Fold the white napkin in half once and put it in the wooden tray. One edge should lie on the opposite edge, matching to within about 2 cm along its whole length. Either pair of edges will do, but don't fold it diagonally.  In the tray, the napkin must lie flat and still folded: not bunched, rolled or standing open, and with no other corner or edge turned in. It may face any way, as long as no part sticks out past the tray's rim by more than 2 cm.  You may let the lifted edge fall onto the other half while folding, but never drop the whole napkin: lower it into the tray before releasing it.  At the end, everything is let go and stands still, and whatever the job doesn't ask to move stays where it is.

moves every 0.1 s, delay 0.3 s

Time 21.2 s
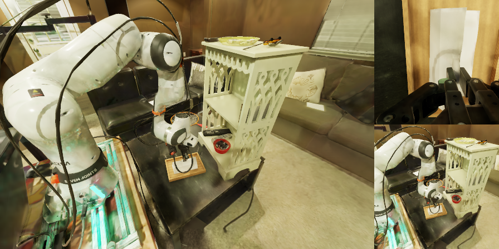C536 R490687405500600500472500596009e470519380

hold
R498507507
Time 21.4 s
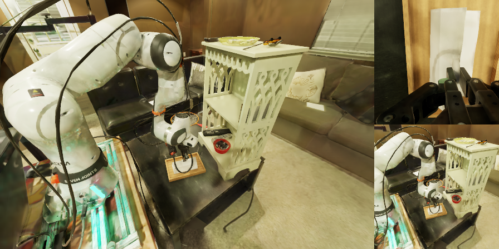C536 R490687405500600500472500596009e470519381

R496516514
R494524521
R495529524
R496529522
R498529518
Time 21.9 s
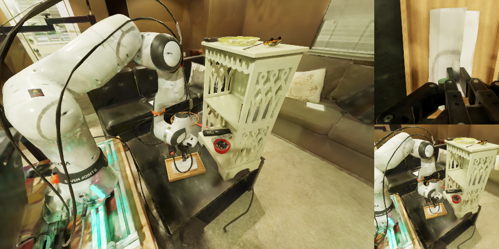C536 R489688407499600500471500596009e470521381

R500526515499503500491
R501523513499503500491
